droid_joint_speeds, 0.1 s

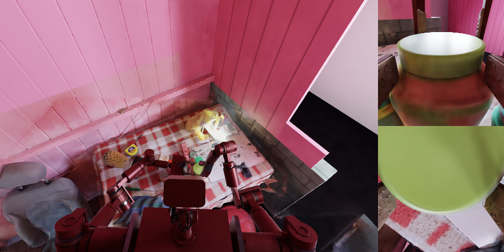R joints 158 -102 -101 -69 13 119 -46, 441 -100 135, 7 19 -98, 94 -35 0, 71. L joints 25 94 -30 -31 -138 63 107, 456 -28 120, -8 -99 -8, -100 8 0, 69. Camera -80 -17 1224, 63 2 -78, 3 -100 0

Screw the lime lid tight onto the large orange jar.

[-0.09, -0.08, 0.03, -0.16, -0.21, 0.01, 0.43, 0.21, 0.01, -0.02, 0.00, -0.05, 0.01, -0.03, -0.03, 0.10]
